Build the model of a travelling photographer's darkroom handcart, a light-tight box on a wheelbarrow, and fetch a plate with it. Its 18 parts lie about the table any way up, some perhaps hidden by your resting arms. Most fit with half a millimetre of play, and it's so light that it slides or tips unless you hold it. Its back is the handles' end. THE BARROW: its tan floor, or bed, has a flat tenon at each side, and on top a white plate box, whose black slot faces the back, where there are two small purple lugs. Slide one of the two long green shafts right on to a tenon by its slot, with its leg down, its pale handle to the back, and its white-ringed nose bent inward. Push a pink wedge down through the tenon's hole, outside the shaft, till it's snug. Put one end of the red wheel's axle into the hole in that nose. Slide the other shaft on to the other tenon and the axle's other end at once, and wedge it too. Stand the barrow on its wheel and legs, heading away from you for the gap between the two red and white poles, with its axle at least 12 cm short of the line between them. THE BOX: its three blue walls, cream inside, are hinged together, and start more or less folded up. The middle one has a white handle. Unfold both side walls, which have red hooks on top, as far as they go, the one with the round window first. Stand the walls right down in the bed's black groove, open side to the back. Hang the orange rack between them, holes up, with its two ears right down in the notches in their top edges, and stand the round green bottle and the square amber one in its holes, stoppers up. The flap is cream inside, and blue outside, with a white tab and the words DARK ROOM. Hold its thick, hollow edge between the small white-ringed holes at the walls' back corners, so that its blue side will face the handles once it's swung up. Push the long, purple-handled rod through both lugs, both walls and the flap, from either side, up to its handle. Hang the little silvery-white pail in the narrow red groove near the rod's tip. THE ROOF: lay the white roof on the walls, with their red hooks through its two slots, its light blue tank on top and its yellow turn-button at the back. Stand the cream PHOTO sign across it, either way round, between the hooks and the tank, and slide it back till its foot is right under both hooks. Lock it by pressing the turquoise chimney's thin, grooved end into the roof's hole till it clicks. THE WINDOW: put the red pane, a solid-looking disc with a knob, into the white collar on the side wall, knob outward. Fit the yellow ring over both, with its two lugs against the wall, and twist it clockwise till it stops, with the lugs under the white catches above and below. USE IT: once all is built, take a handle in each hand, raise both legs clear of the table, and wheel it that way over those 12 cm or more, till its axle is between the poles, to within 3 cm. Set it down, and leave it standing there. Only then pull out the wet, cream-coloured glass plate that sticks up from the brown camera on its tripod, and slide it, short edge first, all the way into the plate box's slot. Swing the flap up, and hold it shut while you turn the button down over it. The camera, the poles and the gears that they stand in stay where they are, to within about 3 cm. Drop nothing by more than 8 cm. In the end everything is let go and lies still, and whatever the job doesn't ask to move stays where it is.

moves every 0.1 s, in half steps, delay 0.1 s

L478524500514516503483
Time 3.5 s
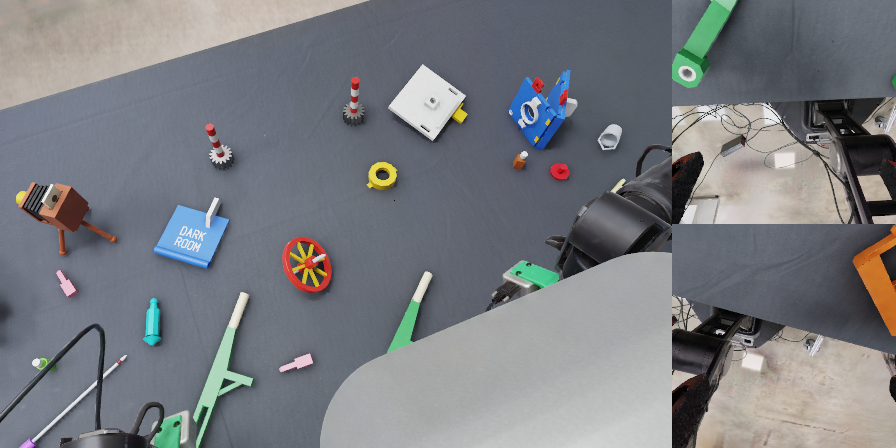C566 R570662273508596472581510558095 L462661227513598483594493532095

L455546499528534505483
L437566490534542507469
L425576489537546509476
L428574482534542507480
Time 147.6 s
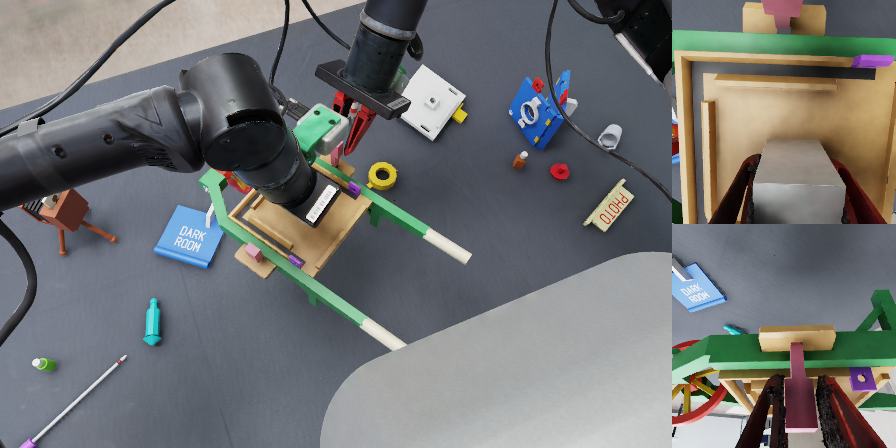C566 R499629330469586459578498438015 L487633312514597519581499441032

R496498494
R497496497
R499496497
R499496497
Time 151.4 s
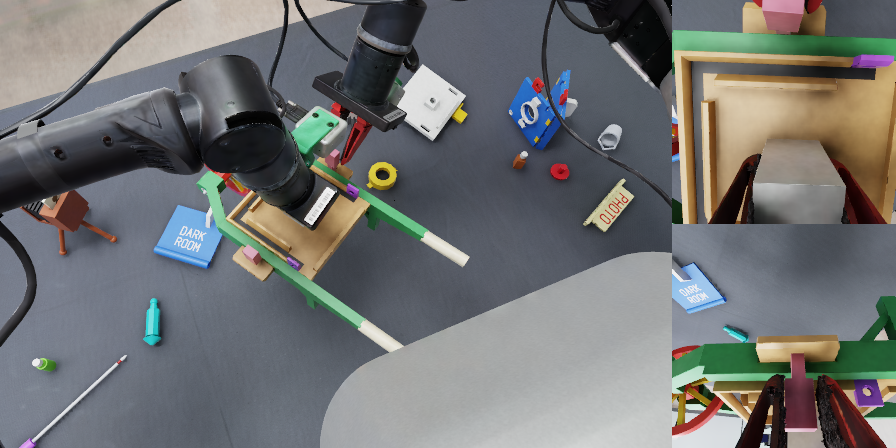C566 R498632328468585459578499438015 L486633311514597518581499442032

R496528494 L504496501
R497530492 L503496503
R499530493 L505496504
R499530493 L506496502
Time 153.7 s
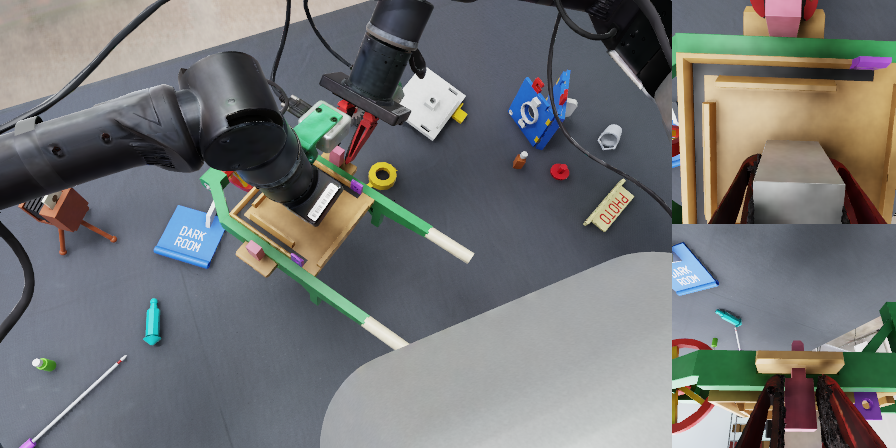C566 R499633329465579449582500442015 L488632312515597520581499441032

L493506497
L493504495
L494504498
L496502499
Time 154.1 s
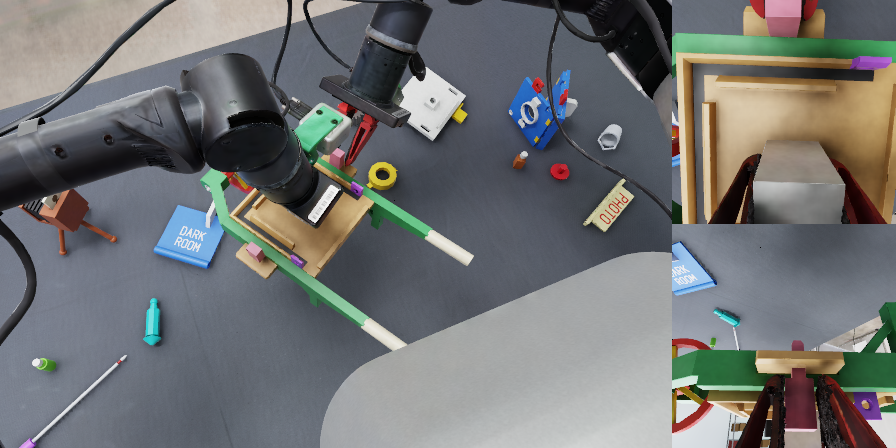C566 R499634329465578449582499442015 L488632312515597519581499441032

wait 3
R500504500
R500508500
R498510499
R496512500
R496510500
R497510501
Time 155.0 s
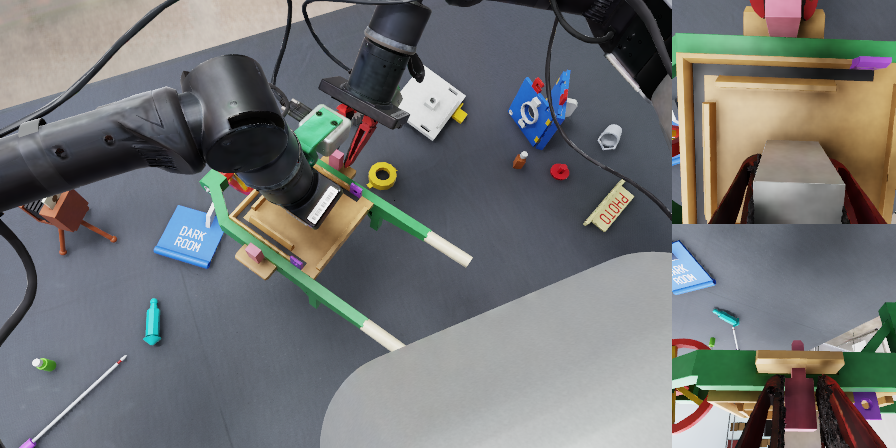C566 R499634329465578448582499443015 L487633311514597519581500441032

R499508502
R499506502
R499506502
R501506503
R501506503
R502506501
R500504500
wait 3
R500498500502500501490
R502494501
R502494505502500501514
R502494505502500501512
R500494504502502501509
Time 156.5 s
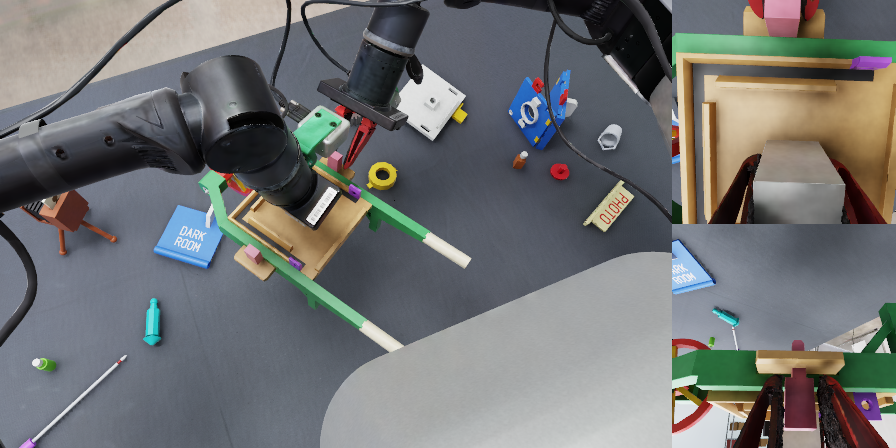C566 R498635328465578448582500443021 L487633311515597519581499441032

R500494504
R501494503
R500494504
R501496503
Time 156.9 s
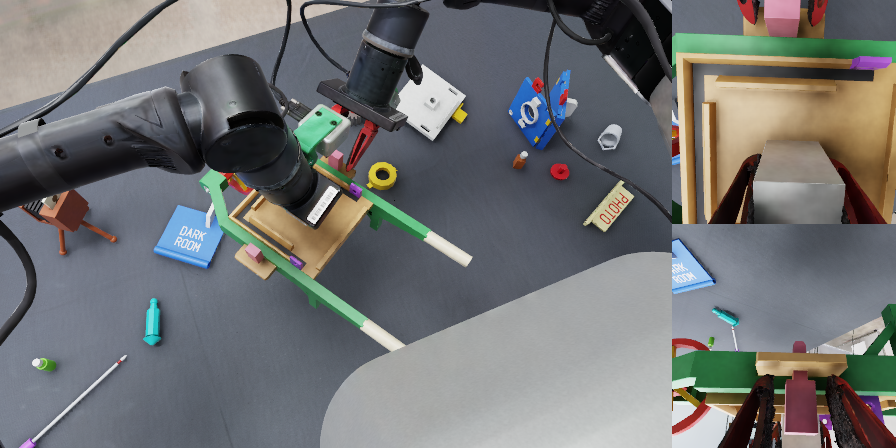C566 R498635328465578449583500444025 L487633312515597519581499441032

R501496503
R507484509
R513472516
R517460526
R517454533
R510452539503504503500
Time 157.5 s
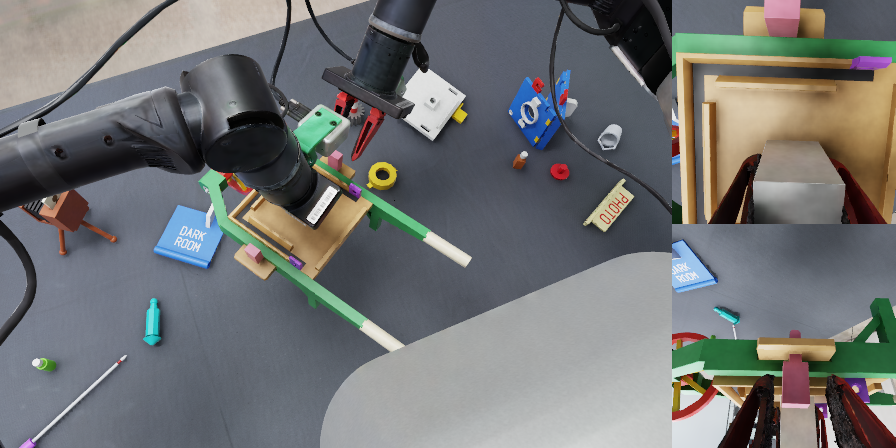C566 R500630331465578449582500443025 L487633311514597519581499441032

R503454540504508506500
R495460535505510509500 L489536480485506500490
R492468531505510509500 L477574461471510501490
R494482519502506505500 L481598441464526505490
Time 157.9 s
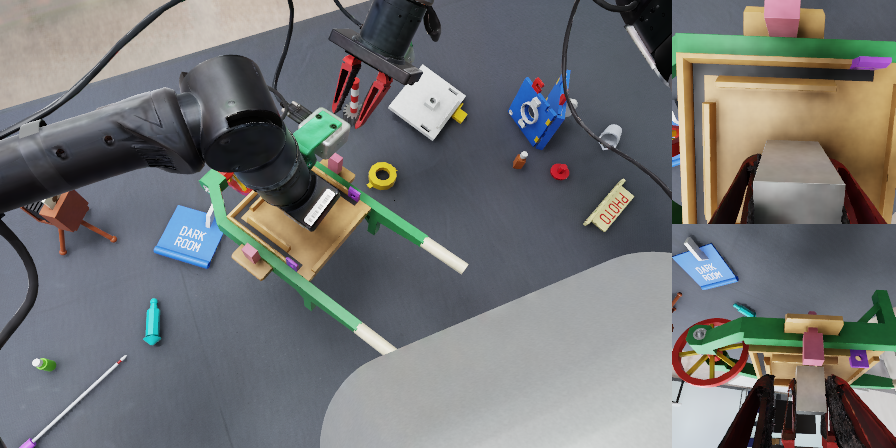C566 R501623338460578453579504439025 L486635310514598515578498438032

R498492510 L493602432464546505490
R499496502 L535592467485552500490
L572584508507554494490
L594584534521544485490
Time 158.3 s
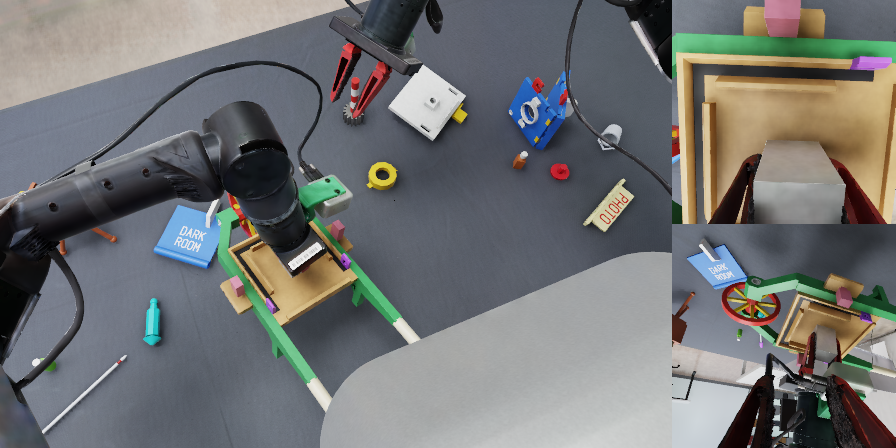C566 R500621340458578454578506437025 L486654302511599496556490418032

L595586536523528479490
L569572526518516483490
L549554513510508487490
L526526504505504493490
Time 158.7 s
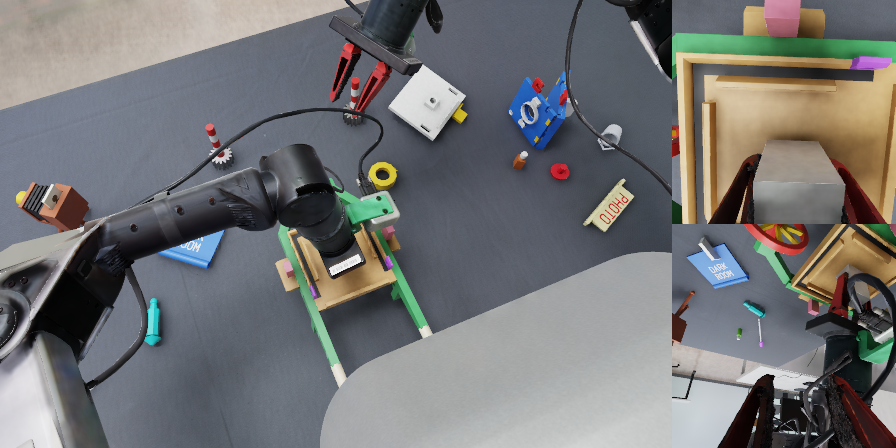C566 R500621340458578454578506438025 L501668309522597508539499408032

L513510501
L507502499
L508502497
L507502499
L505502498
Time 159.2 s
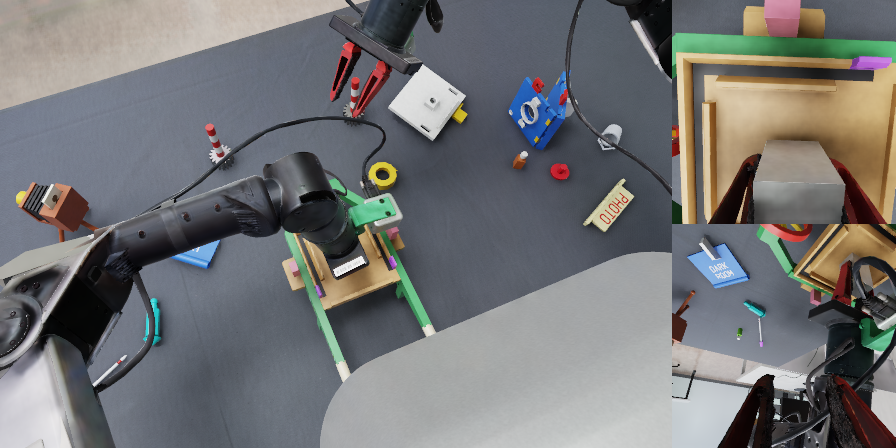C566 R500621340457578454578506438025 L502671310523597509538500408032

L503502497
L503500499
L502500501
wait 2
L502516501
L503532499
L504540495
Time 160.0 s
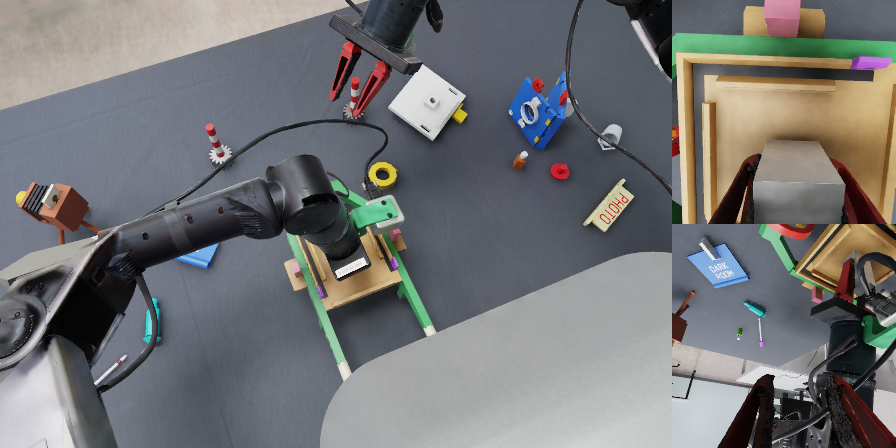C566 R500621340457578454578506438025 L503672310524597510538500407032

L501536496498502499490
L500522500
L500512500
L500506500
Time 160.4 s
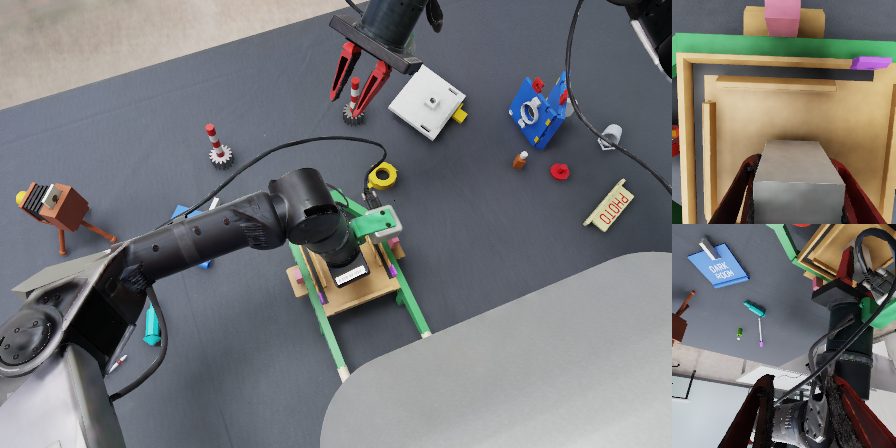C566 R500621340457578454578506438025 L503678309524597509537499407032

L500504500
L501504498
L501504498
L501504498
L501504498
L501502498
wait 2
R535500514501512498500 L501502498500500500514
R572498529501522496500 L501502498500500500514
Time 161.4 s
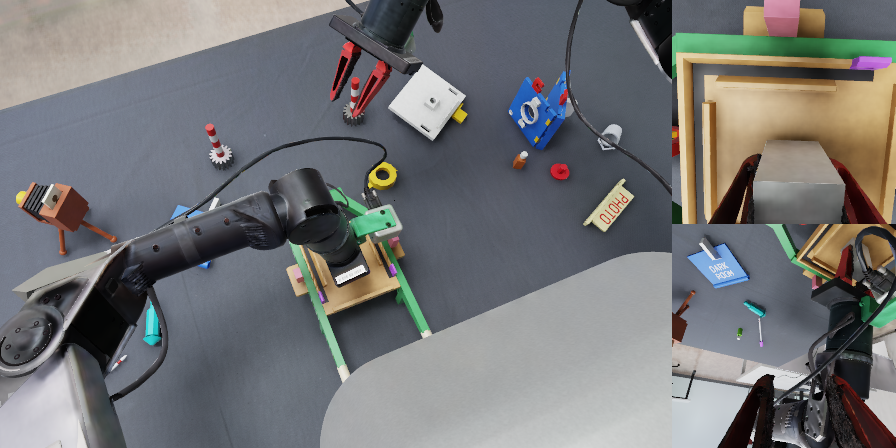C566 R501621340457578454577505437025 L503678310524597509537500407032

R612500547501532496500 L500500500500500500512
R630506557500540496500
R635520555498540495507 L493484497
R634530552498540495507 L488466493
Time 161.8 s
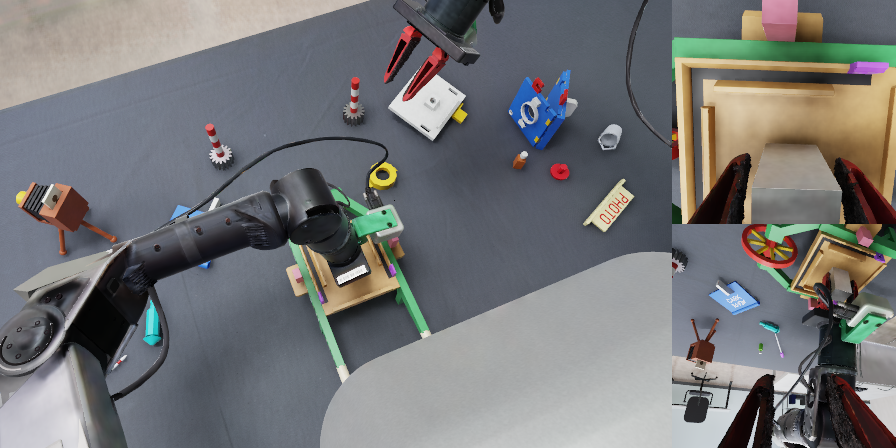C566 R520621348451579464562503422027 L503678310524597509537500407044

R631536551500540496506 L483452495
R631540549500540496500 L477448499
R628548547498538495500 L481460499
R626552546498538495500 L486472498
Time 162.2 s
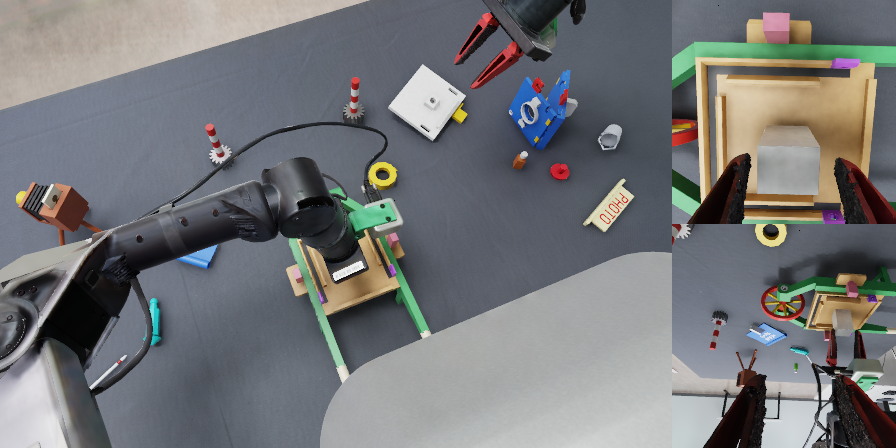C566 R541625357446581477542502410034 L502671309525596509536500407045

R622560545498538495505 L492486499
R622564545498538495505 L494494500
R621568542498536495500 L494498498
R618572543498536495500 L494498498
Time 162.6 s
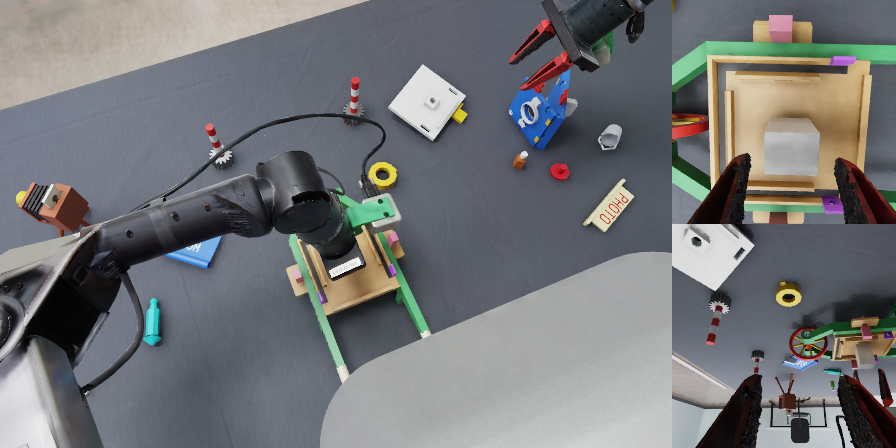C566 R566637367444582491517501401038 L501667309524596510536501407045

R617578541498536495500 L496500499
R614582539499534493500 L496498499
R611584536498532495500 L496498500
R606584536498532495500
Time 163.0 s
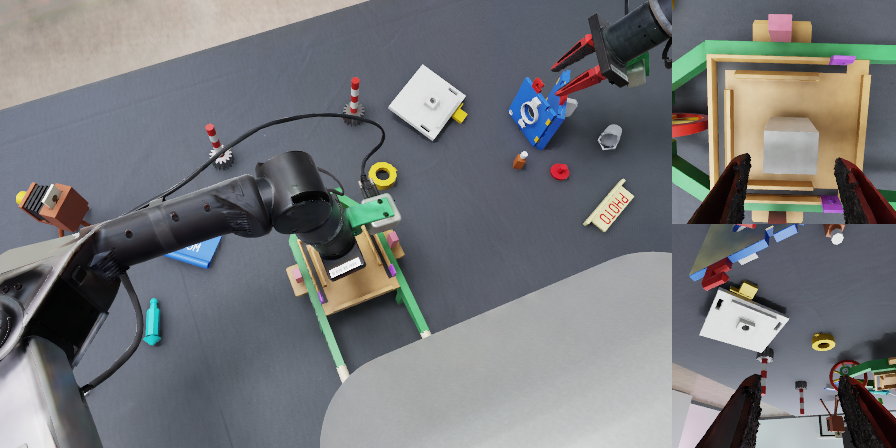C566 R584649375445584503496500400039 L501667309525596510536500407045

R598586531496530494500
R588584529497528497500
R563566521497520497500
R540552512497512497500
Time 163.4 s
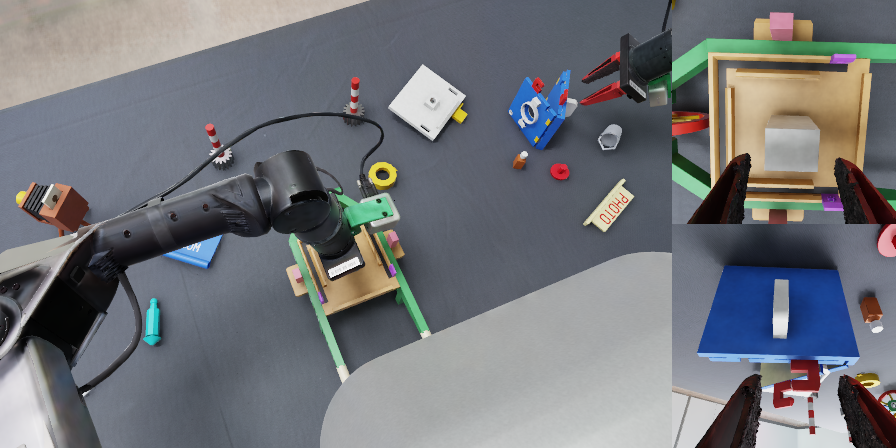C566 R606666383450586514473500404039 L501667309524596510536500407045

R511528504
R499512502
R496506499
R496504499
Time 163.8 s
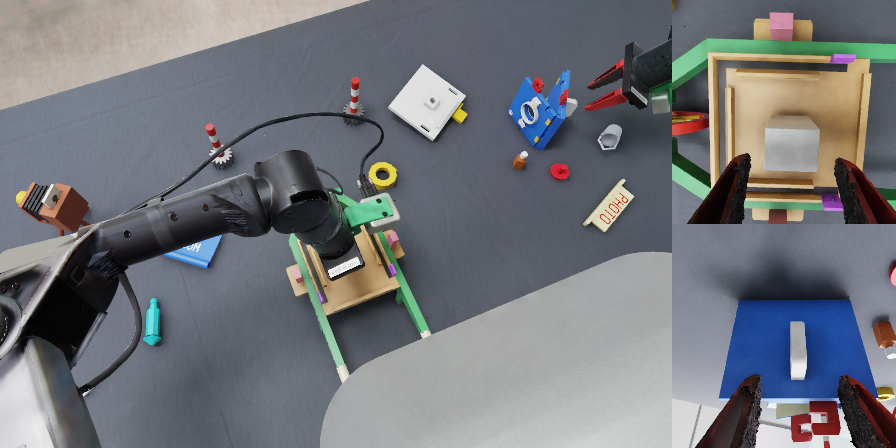C566 R610671384451586515470500405039 L501667309524596510536500407045

R497504497
R497504497
R498504499
hold
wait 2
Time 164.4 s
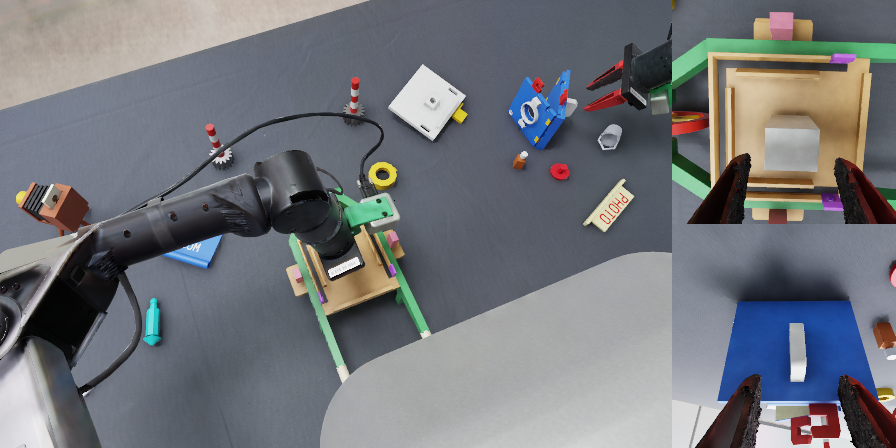C566 R609671384451586515470500405039 L501667309524596510536500407045

hold
R490518503
R480536507500498500500
R471544508500496500492
R471542508501498498492
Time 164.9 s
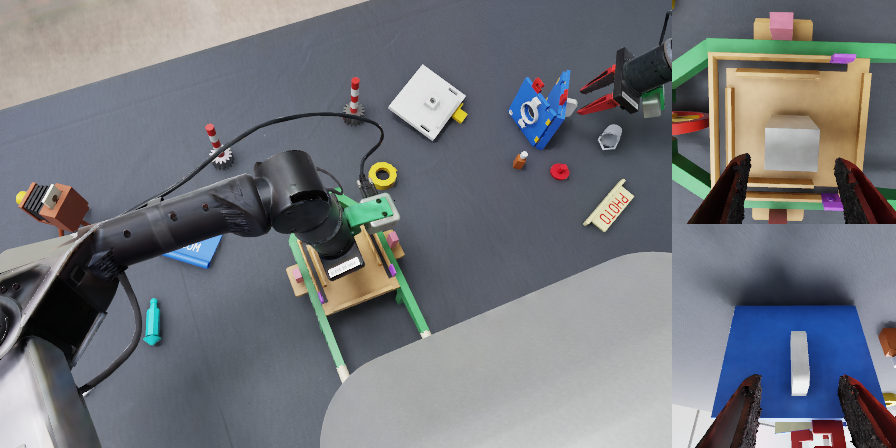C566 R607675385451586515471500404037 L501667309524596510536500407045

R479530504500498500492
R488520502
R499510504
hold
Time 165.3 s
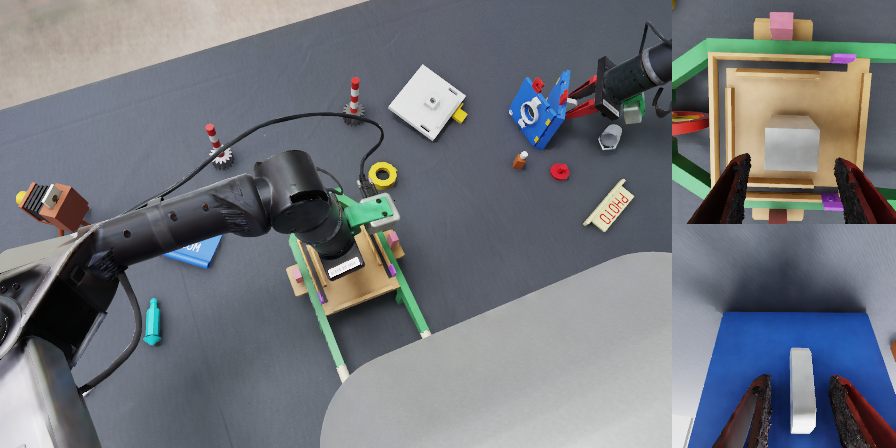C566 R604680386451586515472500404029 L501667309524596510536500407045

R500500500500502500472
R500498500500500500472
R503498499500500500486
R502500501500500500491
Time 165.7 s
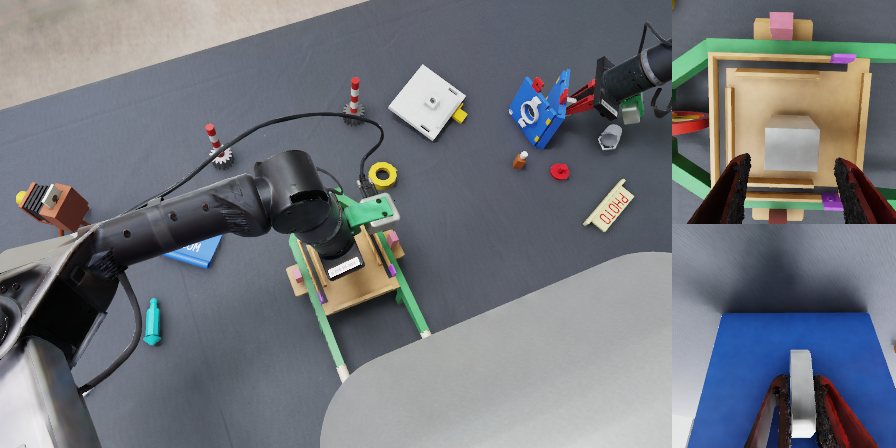C566 R604681386451586515471500404010 L501667309524596510536500407045

R502500501500500500491
R500500500501500498491
hold
hold
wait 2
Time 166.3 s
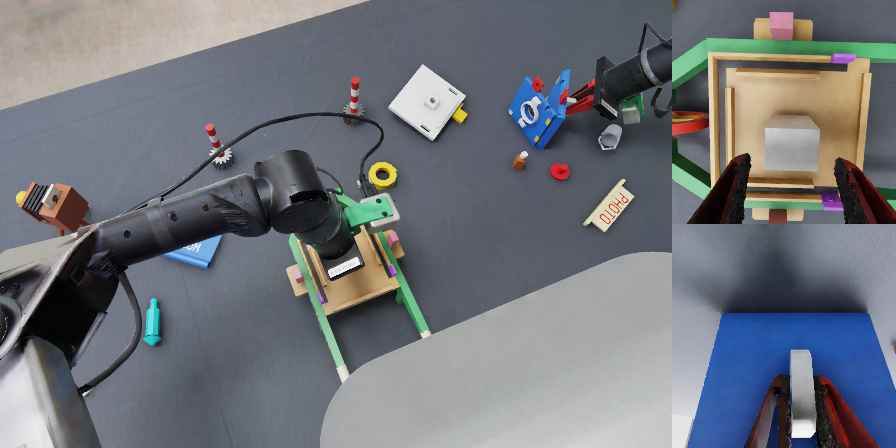C566 R604681386451586515471500404010 L501667309524596510536500407045

R501476498 L510462513510500480500
R500452496 L519422527520502461500
R492436471490494503491 L511390530531500444493
R481422456484492507491 L506382524538496433493
R463428425478484511491 L497398501542496428491
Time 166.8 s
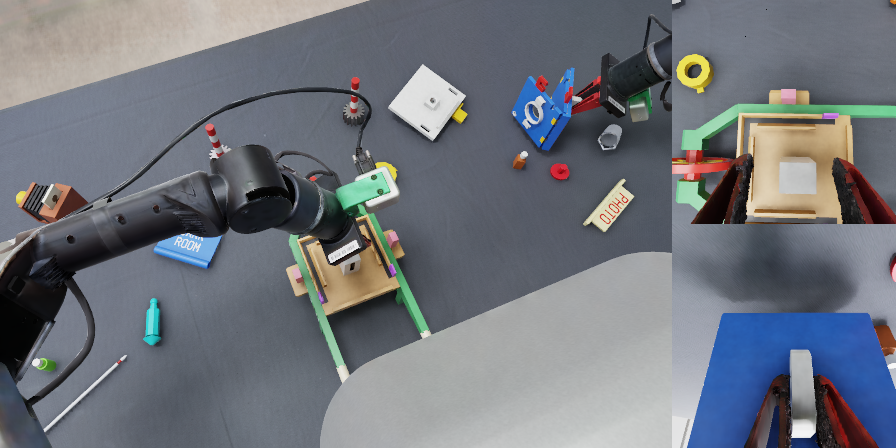C566 R602674382452587509473495404010 L506651313553581524536504407040

R452436401472476515491 L492414484544494429494
R443442391475470520491 L485432457542494428492
R436444397481468525491 L483444439540494428495
R426448399490466530491 L474452425538494427493
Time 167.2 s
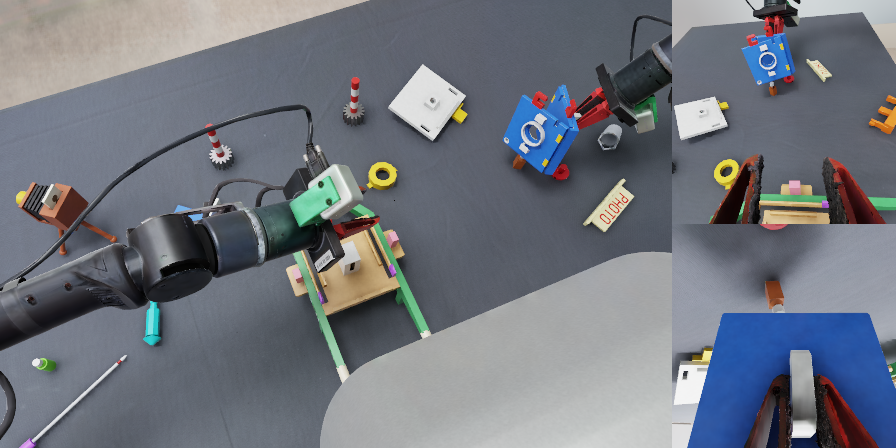C566 R592663362443581485492476403010 L507630310583533545542515410030

R420452403495466535491 L472456415536494426495
R413454407497468540491 L461466409534494427495
R409458409499472540491 L456474407530494426500
R407458409498474542491 L451494403533496425500
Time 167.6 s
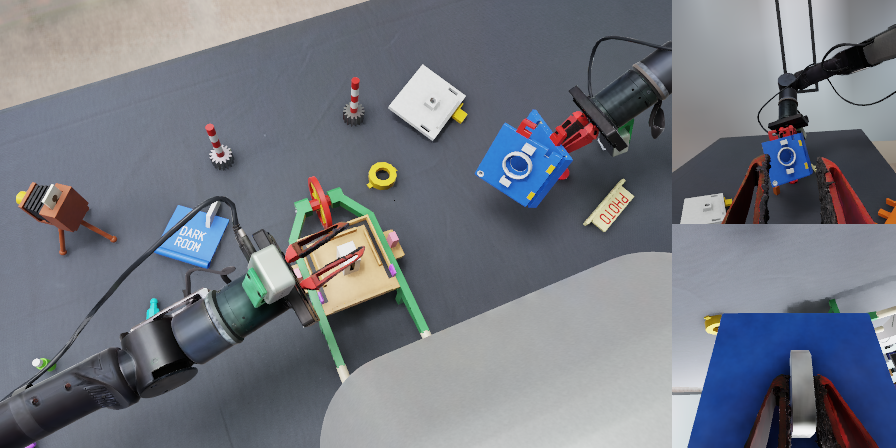C566 R577655345433567469518474405010 L503620296585481549552516416024

R408458407496474542491 L449510402533498425500
R413458405492476540491 L454540410530500430500
R416458399491478539491 L463552416530504432500
R416460393487478538491 L481554441521506448500
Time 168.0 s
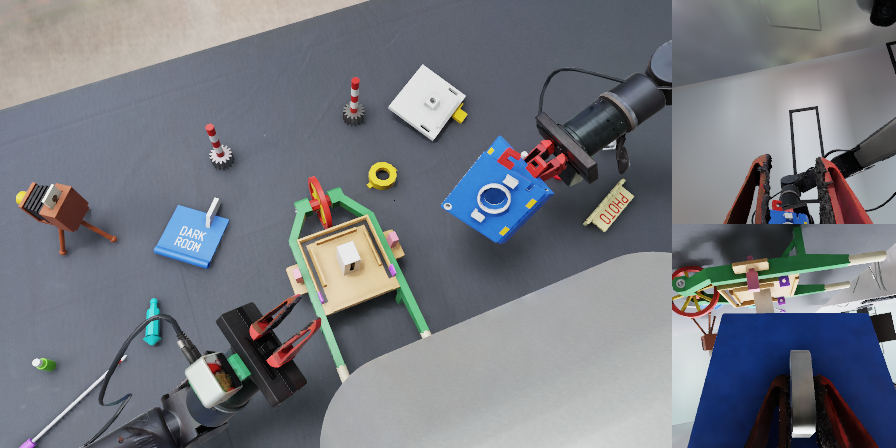C566 R558646325422542454543483411010 L490619274556425535560508421023

R419460390485478537491 L495546459514504465500
R420464388481480537491 L500524478507502481500
R421468386474480537491 L505510493503502493500
R418468387469482535491 L504502495
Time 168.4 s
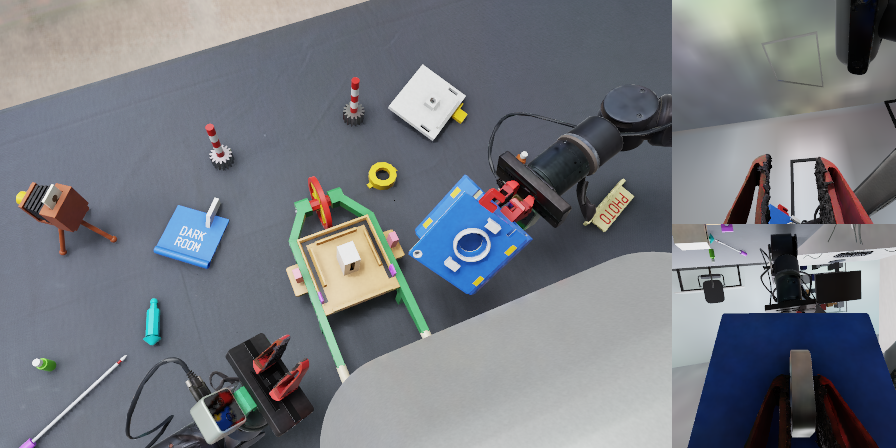C566 R544639307420520443556489418010 L487626268540412527560502420023

R414466388467484534491 L501500496
R414454392462488534491 L501500496
R415444397459490533491 L501500496
R421430401456488534491
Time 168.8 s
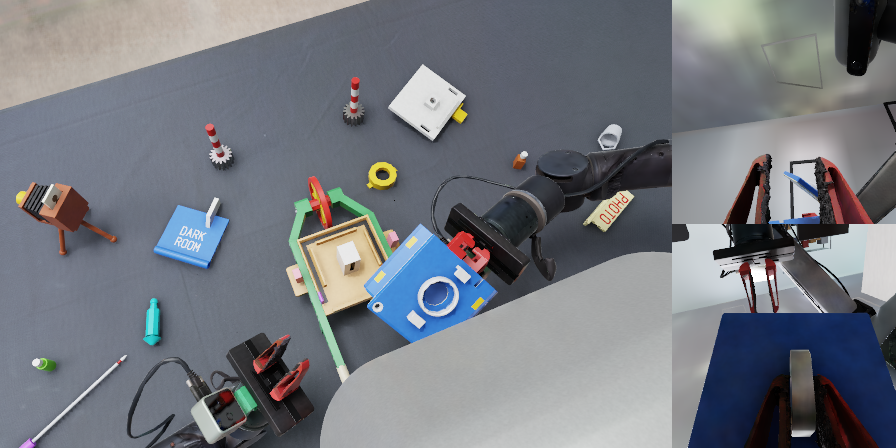C566 R525631285424484437565487425010 L488626268539412527560502420023

R426420405455488536491
R416436431458498535491
R402456454461506532491
R407478484478516534491
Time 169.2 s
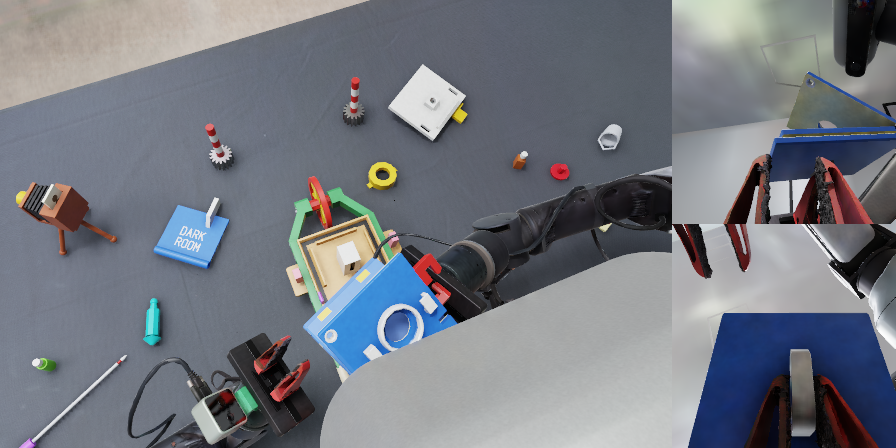C566 R509618272433450445569484429010 L488626267539412526559503420023

R416490505491522539491
R448484511501518535491
R472476506508512529491
R493476501505506519491
